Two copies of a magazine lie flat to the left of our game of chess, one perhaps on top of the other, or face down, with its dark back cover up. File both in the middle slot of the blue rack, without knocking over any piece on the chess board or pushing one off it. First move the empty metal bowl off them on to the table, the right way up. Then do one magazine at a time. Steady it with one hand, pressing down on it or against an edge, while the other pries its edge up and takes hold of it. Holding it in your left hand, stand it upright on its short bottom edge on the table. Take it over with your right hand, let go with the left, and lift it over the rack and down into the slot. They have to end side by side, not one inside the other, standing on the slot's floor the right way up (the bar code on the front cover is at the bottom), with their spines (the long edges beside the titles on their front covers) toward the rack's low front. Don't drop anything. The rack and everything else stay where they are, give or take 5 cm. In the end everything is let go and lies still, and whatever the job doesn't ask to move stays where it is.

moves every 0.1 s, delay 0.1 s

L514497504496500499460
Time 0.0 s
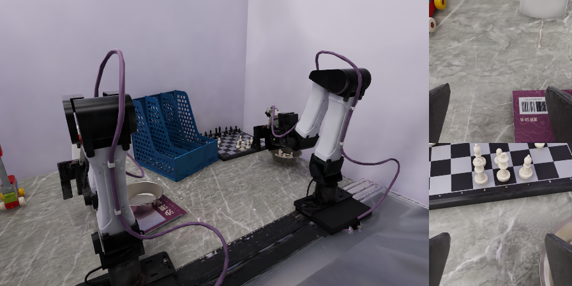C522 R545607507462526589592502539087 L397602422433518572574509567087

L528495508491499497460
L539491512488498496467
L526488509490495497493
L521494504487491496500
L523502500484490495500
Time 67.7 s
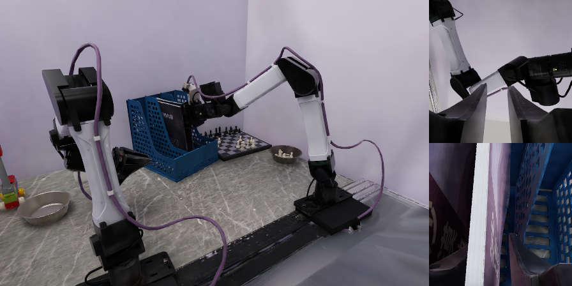C522 R464584502425530559559492580022 L446588427583542538460497591020

R495490502501500504500
R495489502501500505500
R495489502501500505500
R506485493501500504500
R516482484501500504500
R523481479501500504500
R519481483501500504500
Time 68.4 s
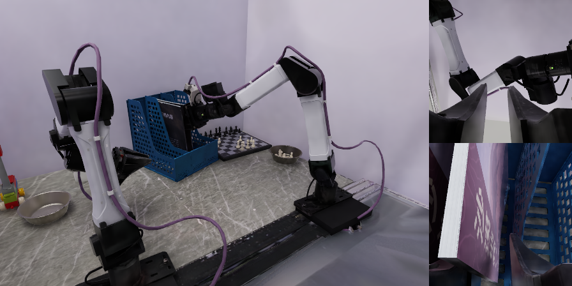C522 R467584500425531558559492580023 L446588427583542538460497591020

R514485486501500504500
R512494488
R514502487
R512500487
R510496489
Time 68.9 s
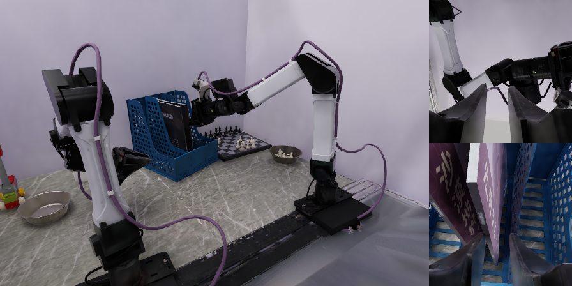C522 R474579495424528558559492581023 L446588427583542538460497591020

R509497490
R508500491
R508503491
R509504492
R508505493
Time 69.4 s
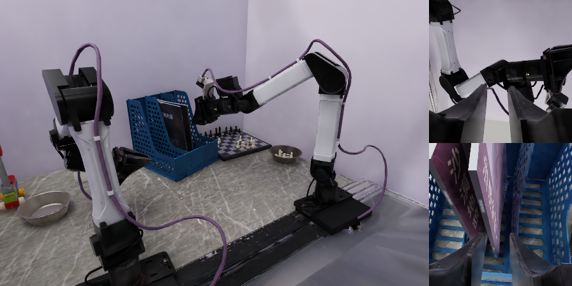C522 R477576492423526558559492581023 L446588427583542538460497591020

R506505495
R504506496
R503508496498501498500
R503509496497501498500
R503509496497501498500
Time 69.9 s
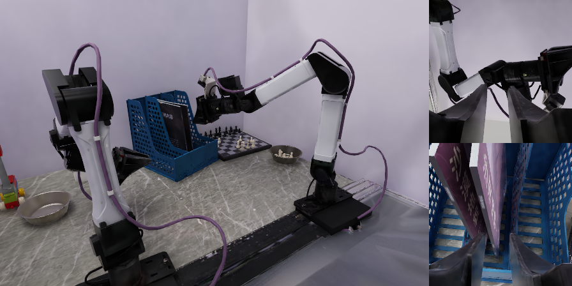C522 R477575491423525559559492581023 L446588427583542538460497591020

R502508497
R502505498
hold
hold
hold
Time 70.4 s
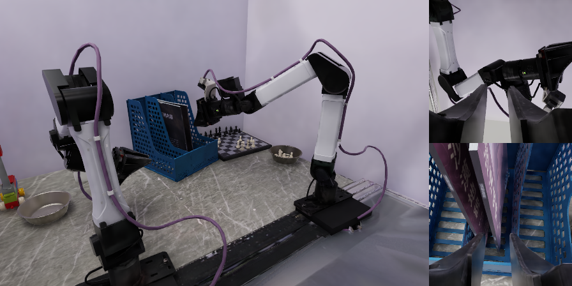C522 R478578490424528559559493580023 L446588427583542538460497591020

hold
hold
hold
hold
hold
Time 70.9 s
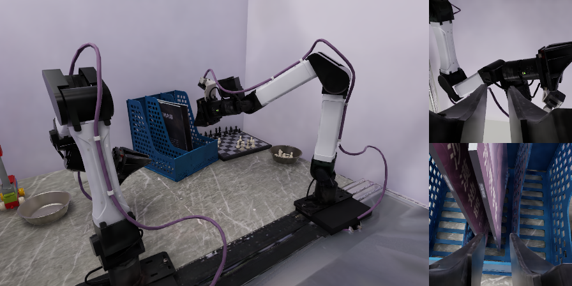C522 R478578490424528559559493580023 L446588427583542538460497591020

hold
hold
hold
hold
hold
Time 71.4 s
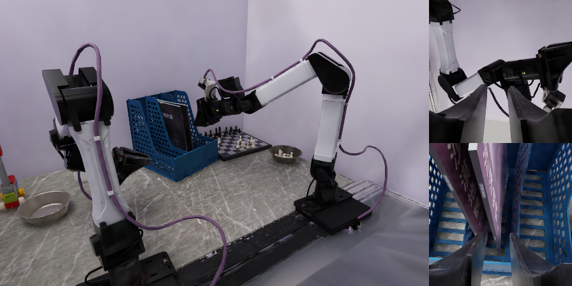C522 R478578490424528559559493580023 L446588427583542538460497591020

hold
hold
hold
hold
hold
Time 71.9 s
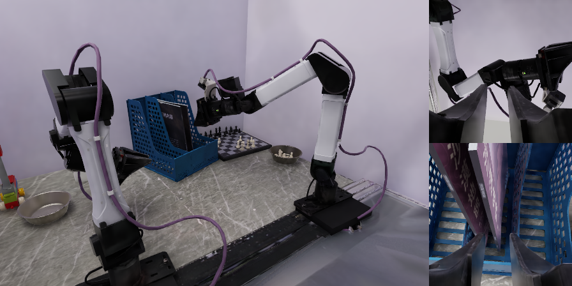C522 R478578490424528559559493580023 L446588427583542538460497591020

done
